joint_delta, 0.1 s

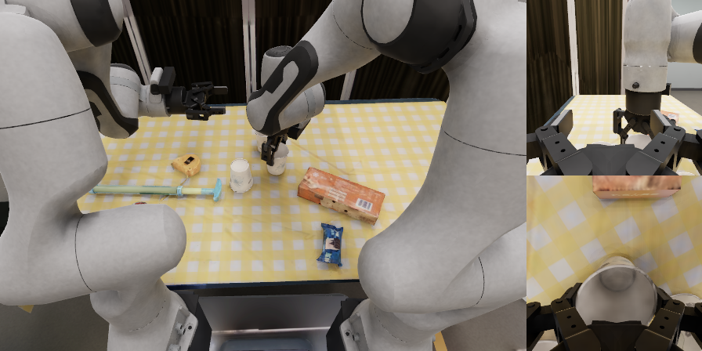R joints 10 19 16 -132 -10 150 106, 467 -9 61, -1 1 -100, -89 45 1, 69. L joints 17 27 0 -122 -79 83 105, 525 140 215, 6 -100 0, -100 -6 0, 85. Camera -196 -2 739, 65 3 -76, 4 -100 -1

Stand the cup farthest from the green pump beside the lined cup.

R502503499503496501504501 L500500500500500500500501
